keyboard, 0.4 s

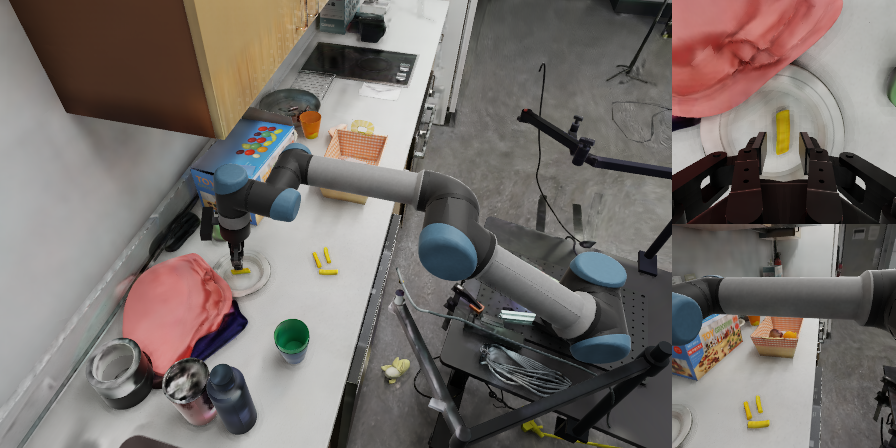R -261 935 737, -9 100 -2, -13 1 99, 30. Camera 1188, 0 73 68, 100 0 0

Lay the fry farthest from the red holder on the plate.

> d11 r4 w3
